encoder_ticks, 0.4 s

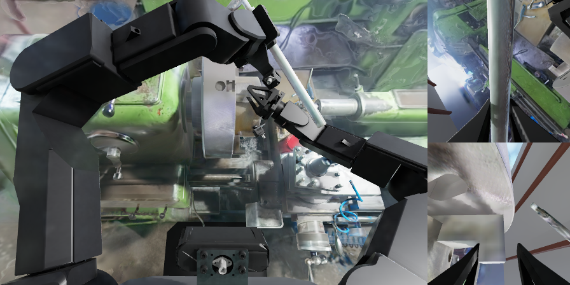R joints -60 45 90 -86 33 -34 -5, 516 -97 18, 53 83 16, -27 -2 96, 42. L joints 96 -12 -71 90 0 -59 -25, 514 -107 208, 62 -59 -53, -6 63 -77, 20. Camera 111 7 547, 41 1 -91, 1 -100 0
1365,2563,3076,1066,2424,1664,1995,42,3138,1910,1241,3071,2050,1375,1763,20

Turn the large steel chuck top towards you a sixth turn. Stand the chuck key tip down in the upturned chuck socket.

1343,2634,3079,999,2263,1767,1939,46,3032,2008,1267,3051,2038,1517,1548,0
